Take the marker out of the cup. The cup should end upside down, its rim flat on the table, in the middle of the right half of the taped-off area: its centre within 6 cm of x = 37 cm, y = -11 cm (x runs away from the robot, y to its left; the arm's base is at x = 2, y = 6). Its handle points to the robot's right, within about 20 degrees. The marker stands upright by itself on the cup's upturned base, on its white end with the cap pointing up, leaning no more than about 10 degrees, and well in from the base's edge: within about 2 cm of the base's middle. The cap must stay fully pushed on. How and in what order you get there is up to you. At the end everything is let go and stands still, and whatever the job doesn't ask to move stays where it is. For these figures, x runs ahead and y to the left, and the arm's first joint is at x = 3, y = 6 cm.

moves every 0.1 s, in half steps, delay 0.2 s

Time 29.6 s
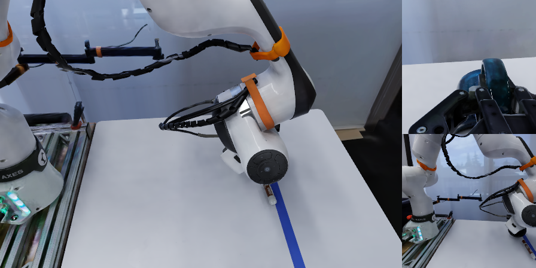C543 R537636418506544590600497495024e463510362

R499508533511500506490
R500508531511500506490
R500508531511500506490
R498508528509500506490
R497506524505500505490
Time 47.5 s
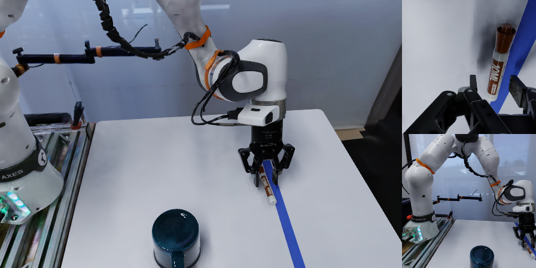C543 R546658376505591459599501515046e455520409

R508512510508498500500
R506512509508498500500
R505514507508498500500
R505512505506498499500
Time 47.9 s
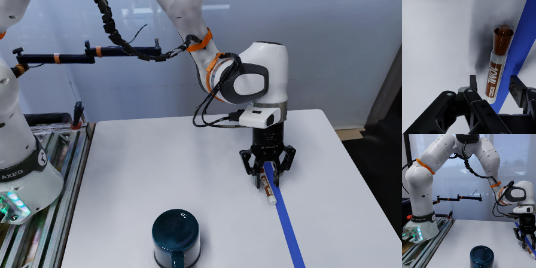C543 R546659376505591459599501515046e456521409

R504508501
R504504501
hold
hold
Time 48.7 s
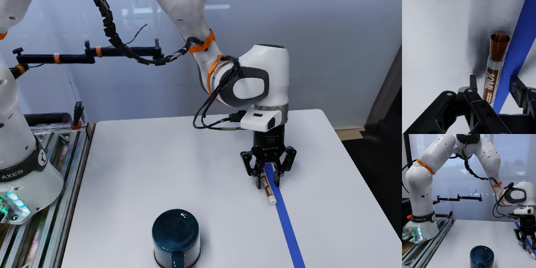C543 R547661377506592462599500516046e457521408

R498500500500500500460
R498500500500500500460
R498500500500500500460
R498500500500500500467
R498500500500500500477
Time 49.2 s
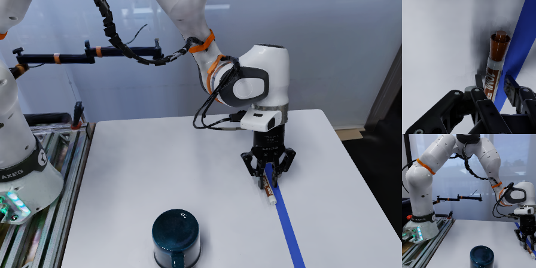C543 R547661377506592462599500516028e457521408

R498500500500500500484
R498500500500500500484
R498500500500500500484
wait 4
R498492500
R498486500
R495468497502498500490
R491448494506496501490
R475426483518490504490
R457408473531486506490
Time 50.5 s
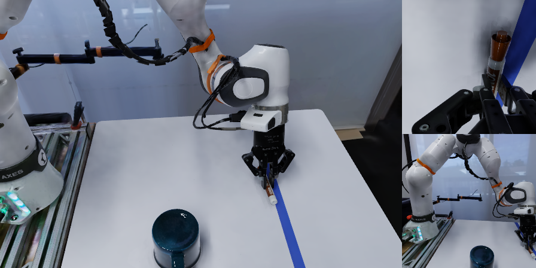C543 R547660377506592462599500516016e457520407

R427398456551478513490
R407394446566472518490
R393388443576466520490
R387382442579464523490
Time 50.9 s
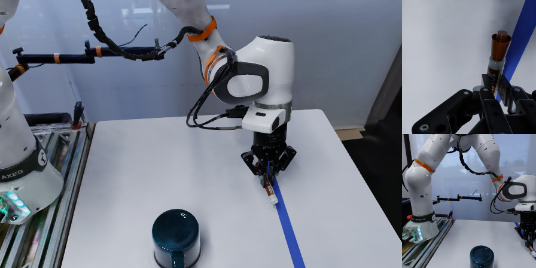C543 R544652372504597475597502523016e454511397

R384382447576462526490
R387386454574460528490
R394398460570462529490
R402408459567464532490
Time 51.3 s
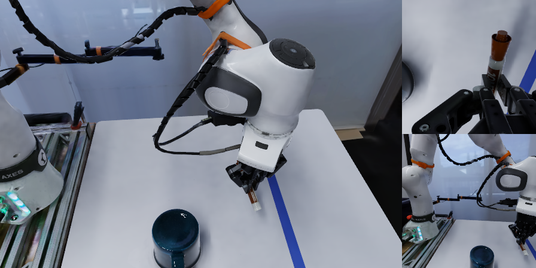C543 R527637358490598516590502543016e446497371

R411420455562466535490
R417432446559466539490
R419452436556464546490
R419470428555464552490
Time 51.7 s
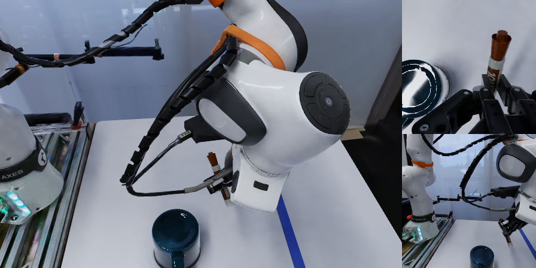C543 R513625353472587542582499557016e443495361

R422490423548462555490
R422502414544462556490
R436512423532466552490
R449516432525470546490
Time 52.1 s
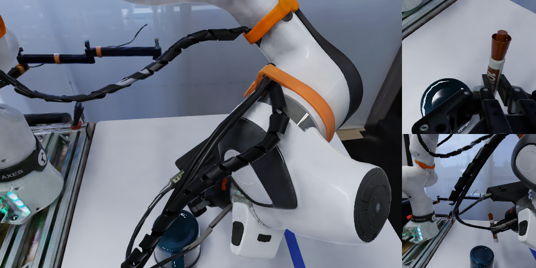C543 R498618344445559558570495571016e455504354

R468520448515476536490
R480522459507482526490e545568469
R490522469500488518490e530548475
R493518474497492514490
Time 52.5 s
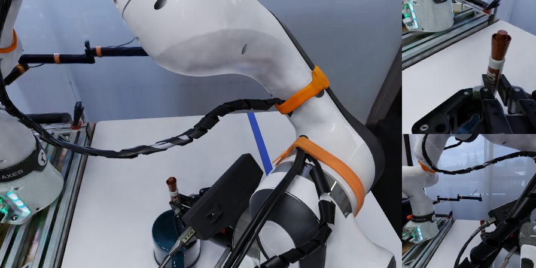C543 R492623339431543559563496577016e466516349

R493510476496494511490
R493504476496494509490
R493506476494494509490
R493508476494494509490
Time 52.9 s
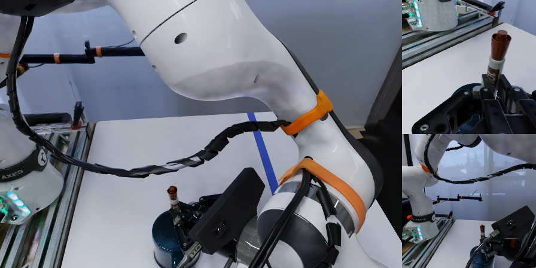C543 R492626338429539558562496579016e469521347

R493508476492494509490
R493508476492494509490
R493508476493494507490
R493508476493494507490
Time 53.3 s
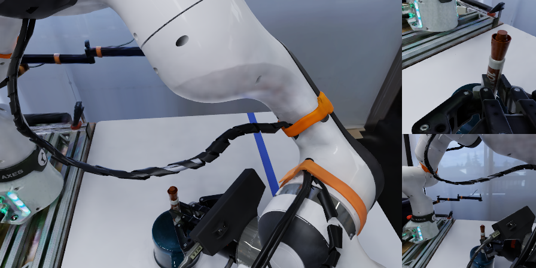C543 R492626338429539558562496579016e469521347

R493508476493494507490
R494508478493496507490
R495508483493498505490
R498508489495500505490
R500508492495500503490
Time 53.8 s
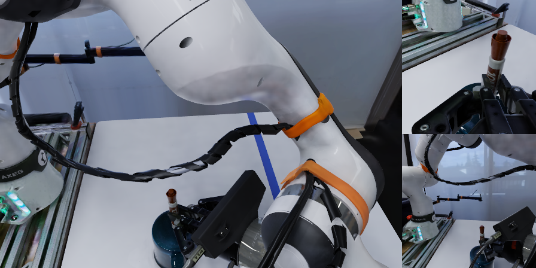C543 R491626336427538556560497580016e470522347

R499508494495500503490
R499508494493500503490
R499508494
R499508496
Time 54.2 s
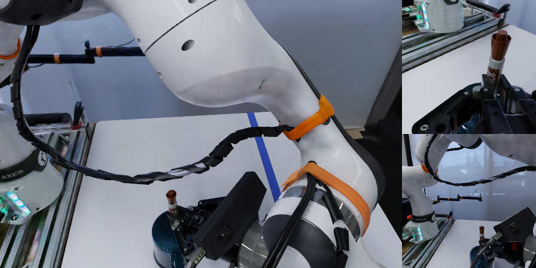C543 R491626336426538556559498580016e470522346

R499508496
R501508496
R501508496
R501508496
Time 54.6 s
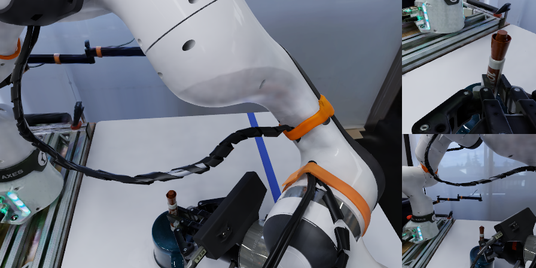C543 R491626335426538555559499580016e470523346

R501508496
R501508496
R501508496
R501508496498502500540
R501506496498502500540
R500506498498502500539
R499496504500502500530
R503486507500500500520
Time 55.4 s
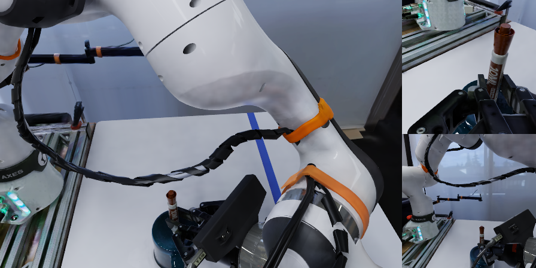C543 R491628334426539555560500580031e470523346

R505482507500500500511
R503482507
R498484508
R496484509
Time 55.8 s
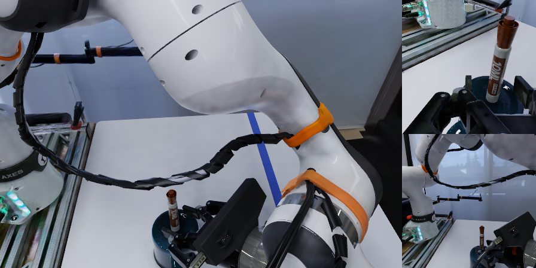C543 R491629334426539555560501580056e471524346

R496488507
R496492507
R495496505
R495500505
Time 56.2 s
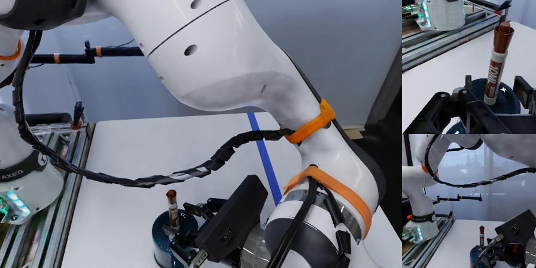C543 R491628334426538555560500580056e470523346

R495502503
R500500498
R506496493
R520488484
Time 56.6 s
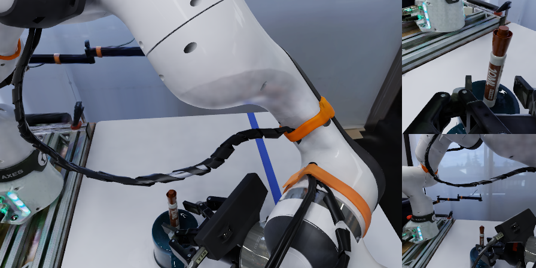C543 R491627335426538555560500580056e470523346

R534480472
R554464458
R569454443
R575452436
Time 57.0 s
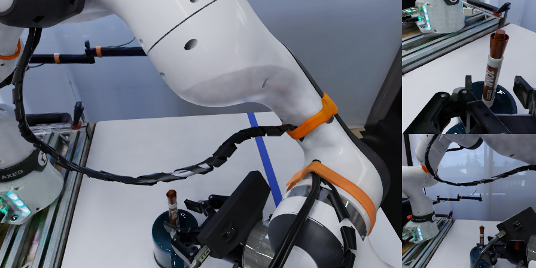C543 R493625334426538555559500580056e470523346

R573458433
R560474445
R550490455
R535506470
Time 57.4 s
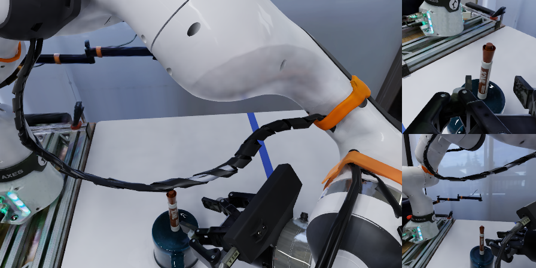C543 R501615328427539555560500580056e471525343

R525514479
R519518486
R515518489
R512516490
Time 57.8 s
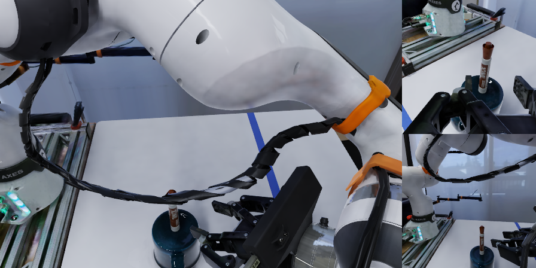C543 R505612325426539555560501580056e472529341

R512514490
R512512490
R511508494
R511504498
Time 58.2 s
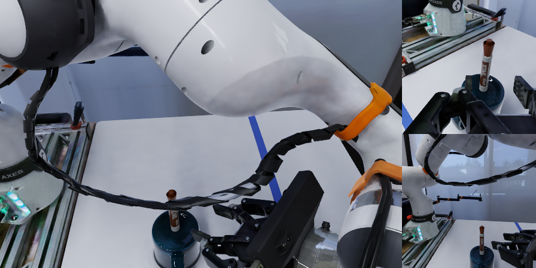C543 R505613324425538555559501580056e473532340

R508500502
R505496503
R502496502
R500496502
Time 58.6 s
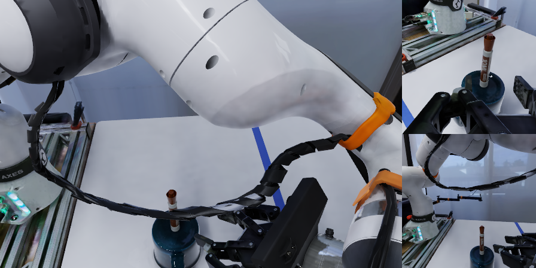C543 R506615323425538555559501580056e474534339

hold
R498498502
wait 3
R498498502
R497498504
R497498504
R498498502
R498498502
R498498502
R498498502
R498498502
hold
hold
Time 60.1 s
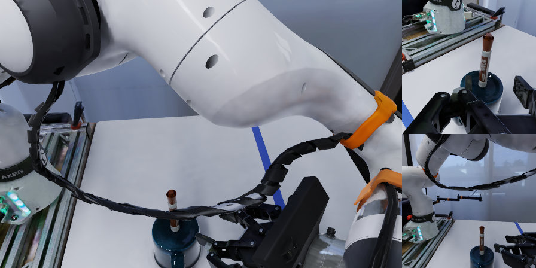C543 R507614323426538555560500580056e474534339

hold
hold
hold
hold
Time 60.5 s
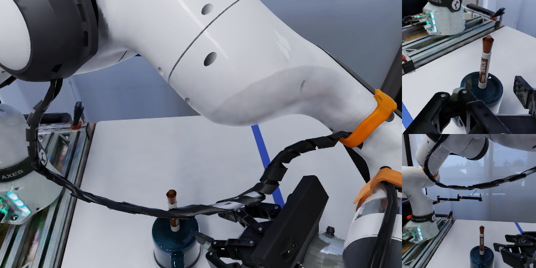C543 R506614323426538555560500580056e473534339

done
